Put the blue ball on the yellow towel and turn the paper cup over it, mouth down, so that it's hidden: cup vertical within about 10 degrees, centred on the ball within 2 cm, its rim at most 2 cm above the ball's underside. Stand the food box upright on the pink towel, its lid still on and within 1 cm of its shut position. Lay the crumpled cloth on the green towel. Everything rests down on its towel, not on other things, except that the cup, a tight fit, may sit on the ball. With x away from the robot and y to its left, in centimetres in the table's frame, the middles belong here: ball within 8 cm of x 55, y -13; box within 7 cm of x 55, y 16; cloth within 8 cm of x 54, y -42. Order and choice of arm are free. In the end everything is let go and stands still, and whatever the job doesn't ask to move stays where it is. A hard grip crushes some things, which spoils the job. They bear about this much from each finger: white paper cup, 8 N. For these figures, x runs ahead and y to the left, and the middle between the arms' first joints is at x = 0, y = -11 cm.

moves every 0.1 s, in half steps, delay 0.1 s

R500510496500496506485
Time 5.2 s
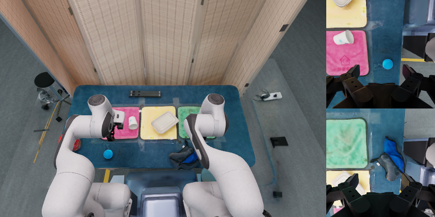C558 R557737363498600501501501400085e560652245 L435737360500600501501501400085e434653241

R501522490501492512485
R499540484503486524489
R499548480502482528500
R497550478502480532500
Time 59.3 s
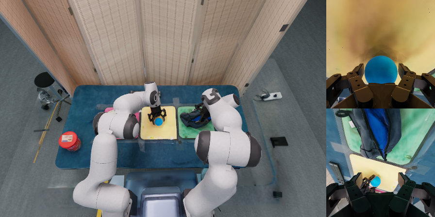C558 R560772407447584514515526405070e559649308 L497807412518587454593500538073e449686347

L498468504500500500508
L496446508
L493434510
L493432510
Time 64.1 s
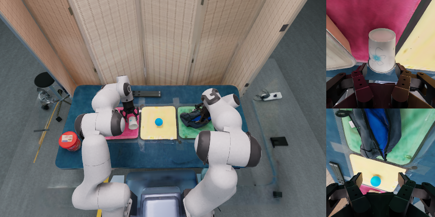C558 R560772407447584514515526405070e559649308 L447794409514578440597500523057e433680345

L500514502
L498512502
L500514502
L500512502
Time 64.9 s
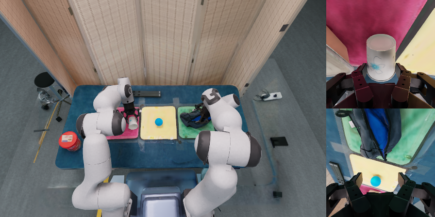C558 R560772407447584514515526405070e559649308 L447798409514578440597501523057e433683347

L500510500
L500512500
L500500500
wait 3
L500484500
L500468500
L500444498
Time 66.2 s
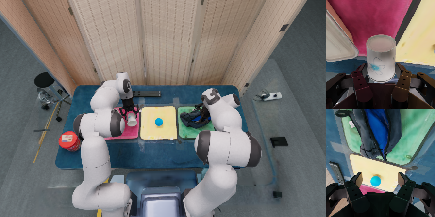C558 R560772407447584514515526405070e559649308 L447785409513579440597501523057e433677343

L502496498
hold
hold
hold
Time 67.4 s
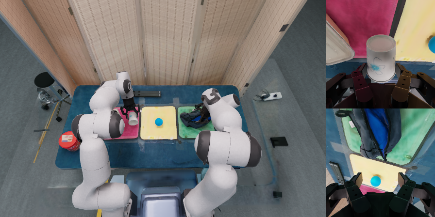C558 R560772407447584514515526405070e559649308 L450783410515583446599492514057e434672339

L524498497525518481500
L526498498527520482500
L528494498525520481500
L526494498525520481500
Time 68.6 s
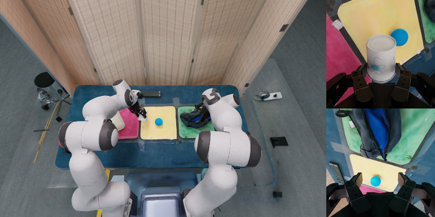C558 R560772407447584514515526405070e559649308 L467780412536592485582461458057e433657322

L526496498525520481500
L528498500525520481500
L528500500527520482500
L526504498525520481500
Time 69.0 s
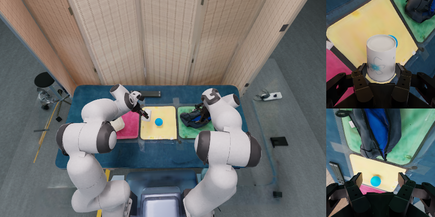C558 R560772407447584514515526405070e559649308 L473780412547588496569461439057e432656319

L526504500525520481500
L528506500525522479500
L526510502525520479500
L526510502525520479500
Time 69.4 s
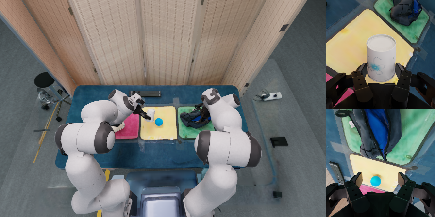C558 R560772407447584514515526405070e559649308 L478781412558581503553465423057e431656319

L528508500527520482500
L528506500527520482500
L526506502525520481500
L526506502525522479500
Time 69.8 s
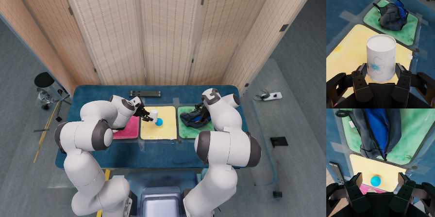C558 R560772407447584514515526405070e559649308 L483782412569572508536475410057e428658322

L528504502525522479500
L526504502523518481500
L522504501519514485500
L518502503517512487500
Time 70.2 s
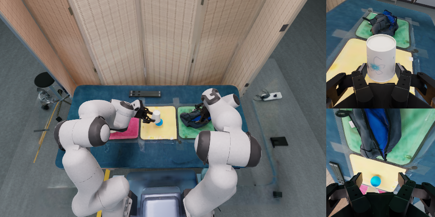C558 R560772407447584514515526405070e559649308 L488784412579561508520487403057e424662327

L510500501510508493500
L510500501508508492500
L514498499513510491500
L516500501515512489500
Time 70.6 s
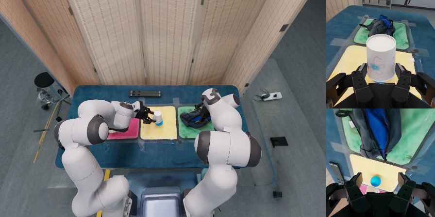C558 R560772407447584514515526405070e559649308 L491784413583555508513494401057e422664329

L512504501513510491500
L508500500506506494500
L504496500
L500496500
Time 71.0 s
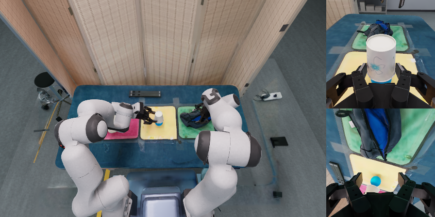C558 R560772407447584514515526405070e559649308 L493785413586551507508500400057e420666332

L500496500
L502496498
L502496498
hold
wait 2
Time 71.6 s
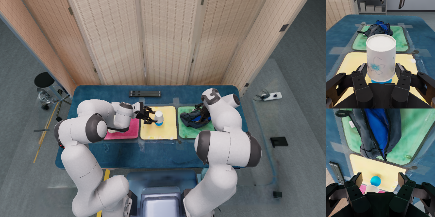C558 R560772407447584514515526405070e559649308 L493784413586550507508501400057e419667332

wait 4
L500510498
L500520498
L500540500
L500552502
L500552504
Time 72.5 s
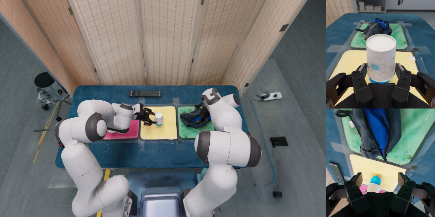C558 R560772407447584514515526405070e559649308 L493789412586550506507500400057e418668333

L502542504
L502532504
L502518504
L500518504
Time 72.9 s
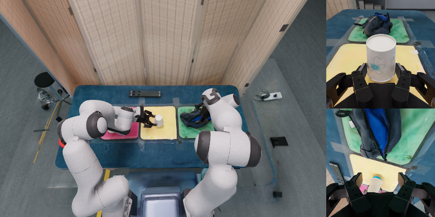C558 R560772407447584514515526405070e559649308 L493797411586550506507500400057e417674338

L500516504
L502522502
L502520502
L502518504
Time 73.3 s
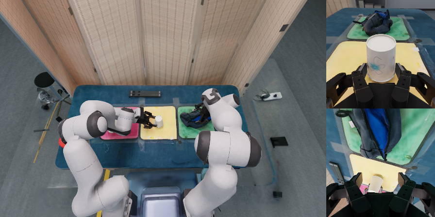C558 R560772407447584514515526405070e559649308 L492800411586550506507500400057e416676339

L502518504
L502516504
L502510504
L500506504
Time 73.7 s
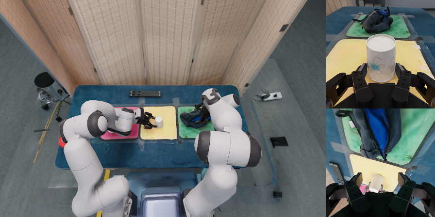C558 R560772407447584514515526405070e559649308 L493802411586550506507500400057e416677341

L500504504
L502504502
L502504502
L502504502
L500504502
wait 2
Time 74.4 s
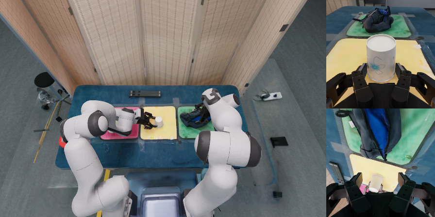C558 R560772407447584514515526405070e559649308 L493803412586550507507501400057e416678341

hold
L500500500498500500524
L500500500498500500524
L498496500500500500521
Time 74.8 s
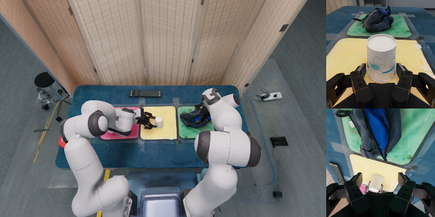C558 R560772407447584514515526405070e559649308 L493803412586550507508500400065e416678341

L498494500500502500513
L488482499500500500505
L480468499
L468450498
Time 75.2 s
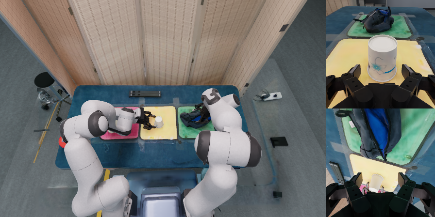C558 R560772407447584514515526405070e559649308 L492801412586550507508501400082e417676340

L464440494
L462438494
L464438492
L472452492
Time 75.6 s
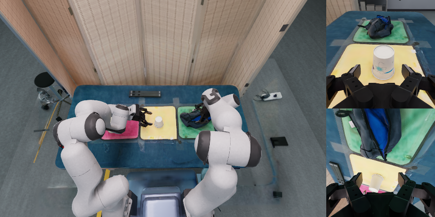C558 R560772407447584514515526405070e559649308 L485789413586550507508501400082e416669333

L478462493
L488484493
L496496494
L498502494
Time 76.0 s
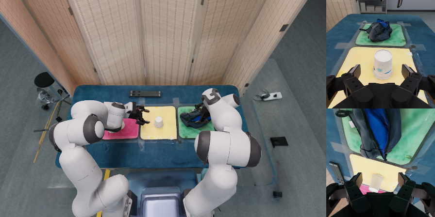C558 R560772407447584514515526405070e559649308 L481783412586550507508501400082e417664328

L500500496
hold
hold
hold
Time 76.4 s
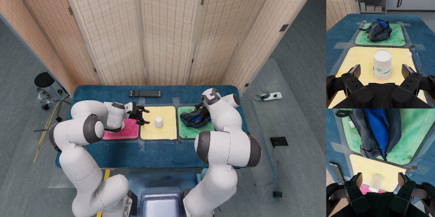C558 R560772407447584514515526405070e559649308 L481783412586550507508501400082e417664328

hold
hold
hold
hold
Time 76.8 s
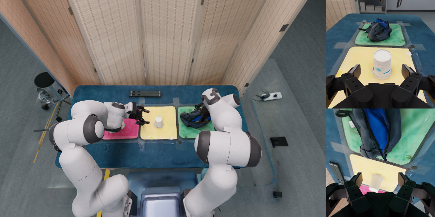C558 R560772407447584514515526405070e559649308 L481783412586550507508500400082e417664328

hold
hold
hold
hold
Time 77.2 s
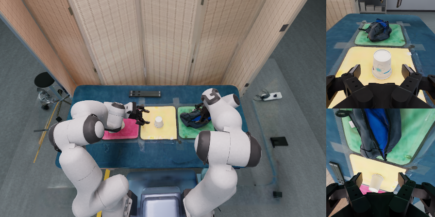C558 R560772407447584514515526405070e559649308 L481783412586550507508500400082e417664328

hold
hold
hold
hold
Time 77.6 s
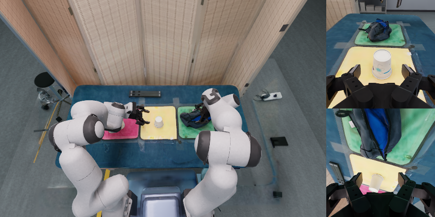C558 R560772407447584514515526405070e559649308 L481783412586550507508500400082e417664328

done
